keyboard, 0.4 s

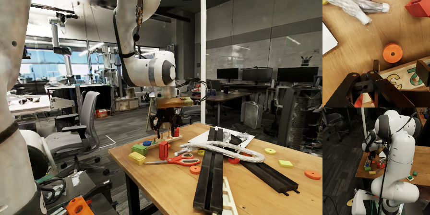R 12 265 654, -1 100 -2, -97 -1 -26, 56. Camera 319, -1 21 98, 100 3 0

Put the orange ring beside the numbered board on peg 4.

> f11
